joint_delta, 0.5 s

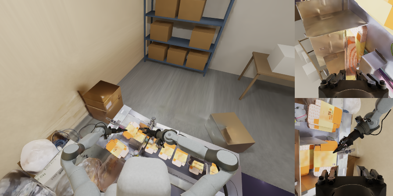R joints 42 39 -87 108 -8 6 -13, 543 37 345, 43 74 -51, 9 53 84, 49. L joints -13 -42 80 -56 61 -28 -38, 646 209 149, 39 -78 -49, 21 59 -78, 24. Camera -58 -47 1362, 70 4 -71, 8 -100 1

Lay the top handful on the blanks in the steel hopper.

R500500500500500500500501 L535481495457476551544476
